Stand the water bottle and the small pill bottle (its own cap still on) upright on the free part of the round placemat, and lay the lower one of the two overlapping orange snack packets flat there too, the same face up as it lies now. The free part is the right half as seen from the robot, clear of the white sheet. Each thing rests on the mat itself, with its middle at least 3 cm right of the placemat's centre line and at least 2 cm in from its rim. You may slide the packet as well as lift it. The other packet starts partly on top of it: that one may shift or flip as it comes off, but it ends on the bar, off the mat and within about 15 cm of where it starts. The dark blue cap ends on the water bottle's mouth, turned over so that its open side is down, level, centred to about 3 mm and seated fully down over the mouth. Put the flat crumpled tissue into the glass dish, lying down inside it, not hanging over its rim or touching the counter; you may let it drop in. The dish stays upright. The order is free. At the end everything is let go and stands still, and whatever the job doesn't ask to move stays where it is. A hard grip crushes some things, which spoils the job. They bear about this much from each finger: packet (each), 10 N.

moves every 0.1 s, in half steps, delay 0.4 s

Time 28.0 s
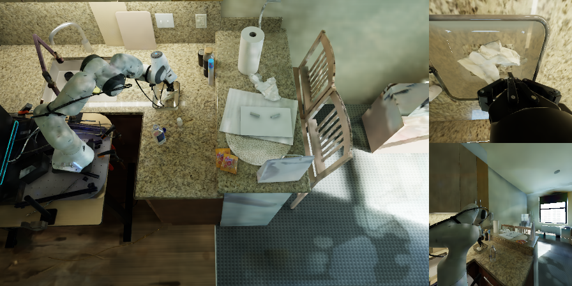C564 R435911548514599503500497600000e375774468

R495346424493502505500
R495372418493500505500
R489398421493498505500
R479438437495498506500
R472468452494498508500
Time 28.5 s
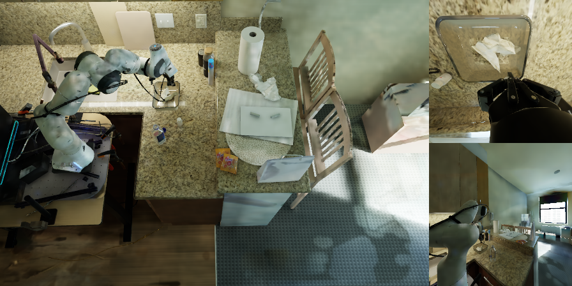C564 R438894547516599502502497600000e373765464

R471486463495498506500
R473494470495498506500
R476492473495498506500
R479490475496498505500
R485486477
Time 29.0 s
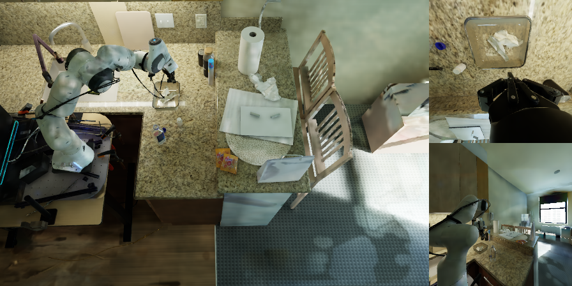C564 R441879540516599502502498600000e370754457

R490486481
R494490488
R497496495
hold
R500506503
